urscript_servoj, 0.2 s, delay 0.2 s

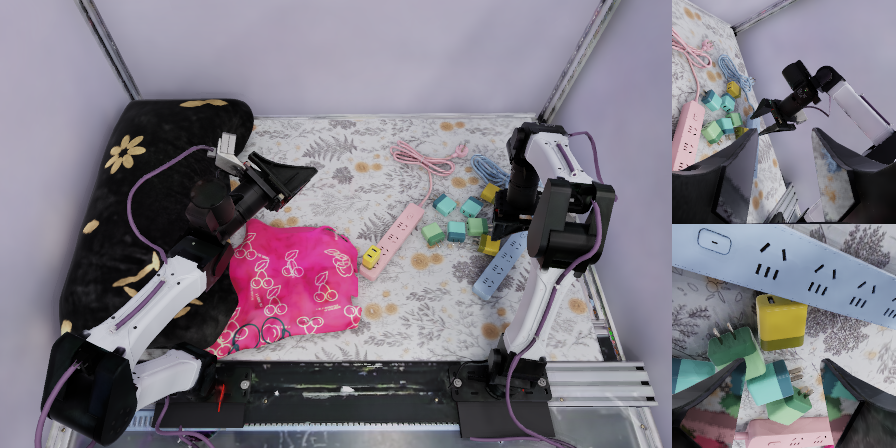R joints -9 120 97 -83 10 98, 336 -351 76, -28 -13 -95, -93 28 24, 57. L joints -23 65 40 26 18 -66, 317 83 313, 76 -65 2, -30 -31 90, 43. Camera -178 19 964, 51 1 -86, 0 -100 -1
servoj([-0.1599, 2.1010, 1.6932, -1.4439, 0.1701, 1.7050]) # right
rq_move(89) # right
servoj([-0.3979, 1.1270, 0.7056, 0.4464, 0.3189, -1.1602]) # left
rq_move(128) # left

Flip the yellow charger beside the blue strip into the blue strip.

servoj([-0.2143, 1.9708, 1.4237, -1.1708, 0.0854, 1.6652]) # right
rq_move(108) # right
rq_move(126) # left
